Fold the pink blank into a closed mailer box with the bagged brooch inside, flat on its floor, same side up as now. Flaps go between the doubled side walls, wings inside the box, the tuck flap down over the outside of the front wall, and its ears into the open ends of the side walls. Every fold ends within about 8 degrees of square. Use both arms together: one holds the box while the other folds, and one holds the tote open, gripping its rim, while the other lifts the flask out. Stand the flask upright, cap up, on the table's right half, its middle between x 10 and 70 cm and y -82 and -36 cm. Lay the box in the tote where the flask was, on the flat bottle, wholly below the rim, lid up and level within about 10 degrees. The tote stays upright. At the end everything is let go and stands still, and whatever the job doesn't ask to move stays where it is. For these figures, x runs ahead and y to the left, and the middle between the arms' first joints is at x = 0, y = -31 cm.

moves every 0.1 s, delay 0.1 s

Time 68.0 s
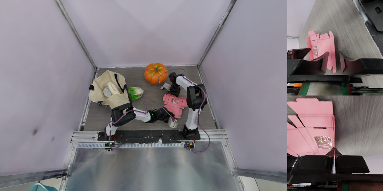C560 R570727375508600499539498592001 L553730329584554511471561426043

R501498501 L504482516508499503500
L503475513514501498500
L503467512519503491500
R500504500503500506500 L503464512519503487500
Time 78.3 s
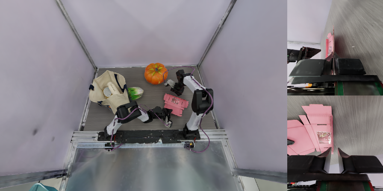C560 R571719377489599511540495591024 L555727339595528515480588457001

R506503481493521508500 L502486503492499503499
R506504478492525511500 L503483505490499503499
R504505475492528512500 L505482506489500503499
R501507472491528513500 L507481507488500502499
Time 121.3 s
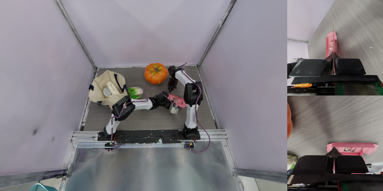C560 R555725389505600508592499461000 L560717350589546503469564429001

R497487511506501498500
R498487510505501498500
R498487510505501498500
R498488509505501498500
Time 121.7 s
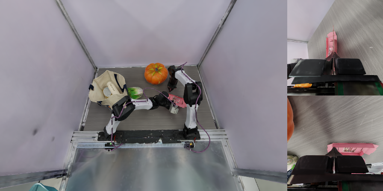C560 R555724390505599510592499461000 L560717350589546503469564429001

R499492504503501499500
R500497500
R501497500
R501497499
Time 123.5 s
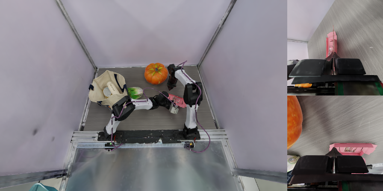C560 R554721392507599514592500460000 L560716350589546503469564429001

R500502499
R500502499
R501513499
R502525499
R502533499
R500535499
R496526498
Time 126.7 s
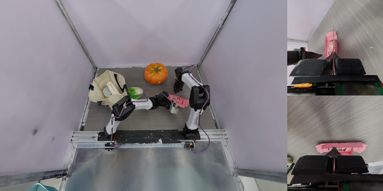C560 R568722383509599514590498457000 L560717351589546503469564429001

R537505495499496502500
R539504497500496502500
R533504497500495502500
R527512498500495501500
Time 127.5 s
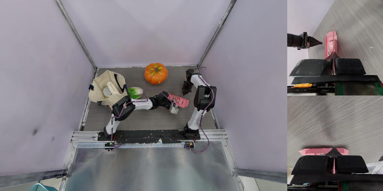C560 R587726380508599513591498458000 L560717351589546503469564429001

R513519494501497502500
R513513494
R510509492
R505505492501497501500
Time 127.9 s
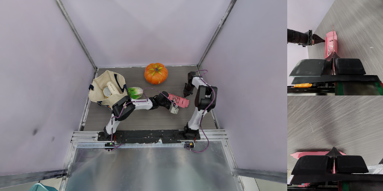C560 R591730378508599512591498458000 L560717351589546503469564429001

R502503491501497501500
R502502492501497501500
R503503492
R503505491
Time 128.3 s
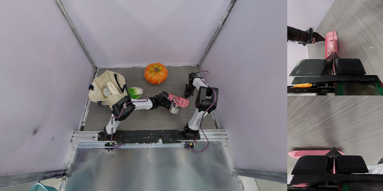C560 R591730375508599513591498459000 L560717351589546503469564429001

R503505491
R502505493
R501504496
R500505499
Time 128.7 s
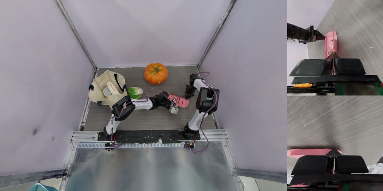C560 R592730372508599513591498459000 L560717351589546503469564429001

R499505500
R500505499
R499505499
R500505499
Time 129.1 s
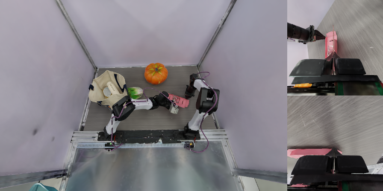C560 R593730372508599513592498460000 L560717351589546503469564429001

R500503500
R500502500
hold
hold
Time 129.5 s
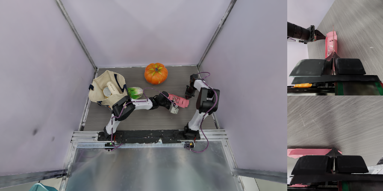C560 R593731372507599514592499461000 L560717351589546503469564429001

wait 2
R498501496
R495501493
R493501491
R490498491
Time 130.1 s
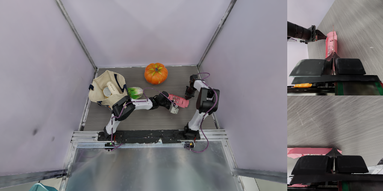C560 R592732371506599512592499461000 L560717351589546503469564429001

R489495494
R487495495
R485497496
R486498498
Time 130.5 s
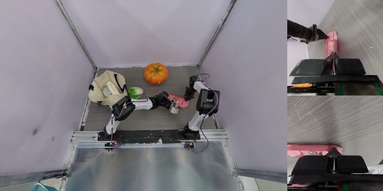C560 R591732369506599513592500462000 L560717351589546503469564429001

R490498499
R494497501
R498495500
R500494499
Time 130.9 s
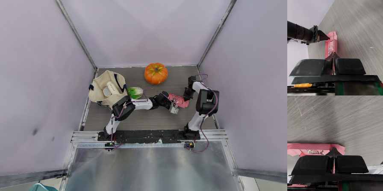C560 R589732368506599512592500462000 L560717351589546503469564429001

R501483499
R502472499
R491473511498501501500
R482475525496501502500
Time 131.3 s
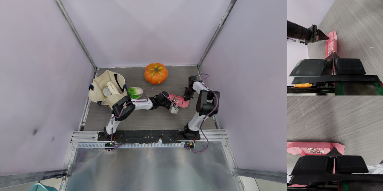C560 R589729367506599513592500462000 L560717351589546503469564429001

R477482533495501502500
R470495532491501503500
R466501527487502504500
R466500528487503504500
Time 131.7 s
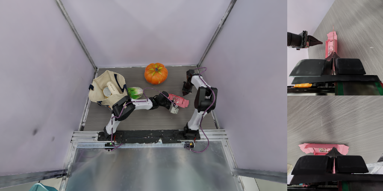C560 R584724379505599512593500463000 L560717351589546503469564429001

R474498520490503503500
R481509507492503502500
R487519496493503501500
R490523493494503500500
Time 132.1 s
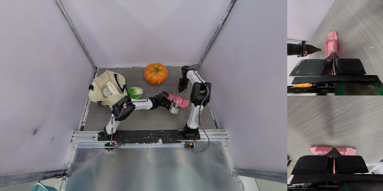C560 R578725387501600506593501462000 L560717351589546503469564429001

R490526491495502500500
R489521488496502500500
R488514488
R488507489
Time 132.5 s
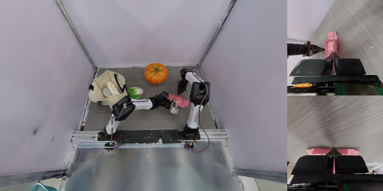C560 R576730383501600501592499461000 L560717351589546503469564429001

R488502490
R490496495
R491492498
R494492504
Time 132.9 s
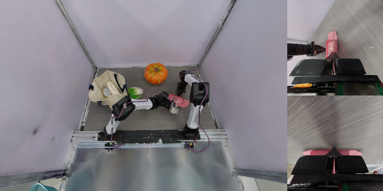C560 R575733381501600501592499461000 L560717351589546503469564429001

R498494510
R498480510
R498465510
R498466505
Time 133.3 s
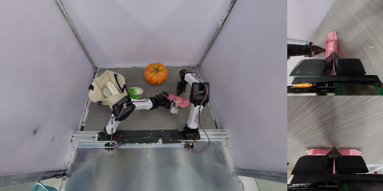C560 R575730383501600503592500461000 L560717351589546503469564429001

R498471498497500500500
R483481493497500495514
R468486492499500491509
R467488495500500490508
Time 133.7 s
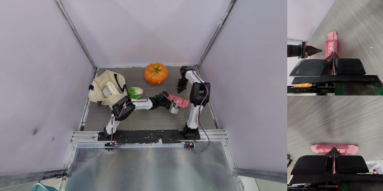C560 R574724384502600502592499461006 L560717351589546503469564429001

R461488497503500487511
R464487498504502485512
R464487499506504483510
R471487501506504485500
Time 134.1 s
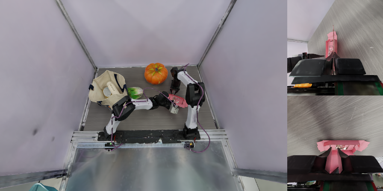C560 R560724382510599503593491465020 L560717351589546503469564429001

R475489502505504486513
R482491502504505486513
R485494502503505487509
R488498500502504487500
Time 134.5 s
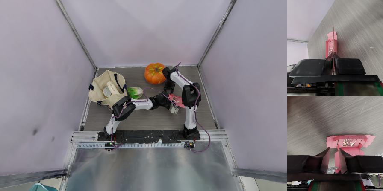C560 R550721382519598509592485465033 L560717351589546503469564429001

R489500497501503488500
R492499499501503489500
R494498500501503490500
R494498501501503491500
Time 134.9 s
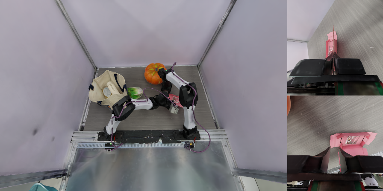C560 R546721382525596509591480464033 L560717351589546503469564429001

R494499500501502491500
R494499500501502491500
R496499500501501492500
R499498500501502493500
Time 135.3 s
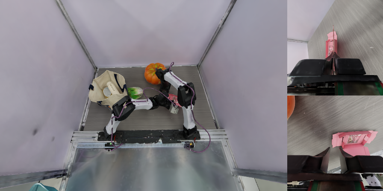C560 R543721382528596510590477464033 L560717351589546503469564429001

R501498500501502493500
R502498501501502494500
R502498501501501494500
R501499501501501494500
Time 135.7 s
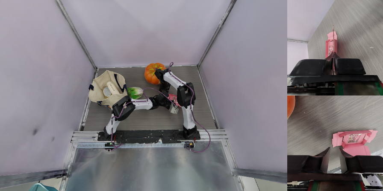C560 R543721381529595510590476463033 L560717351589546503469564429001

R501499501500501495500
R501500500500500496500
R502500499
R502499499
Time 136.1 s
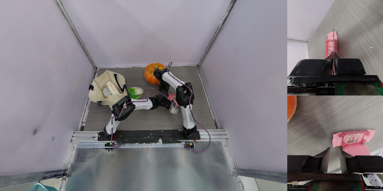C560 R542721382533594510588473462033 L560717351589546503469564429001

hold
hold
hold
hold
R508503507501500507488
